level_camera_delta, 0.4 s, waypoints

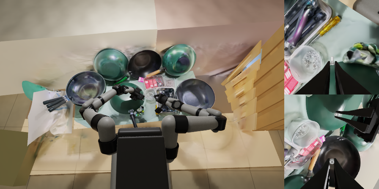R 114 1120 557, -61 55 57, -66 -75 0, 7. L 10 1186 566, 61 77 -19, -59 28 -76, 8. Camera 1313, 1 89 46, 100 -1 0

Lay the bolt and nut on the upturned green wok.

R416516491517475500497 L436486519492472478492
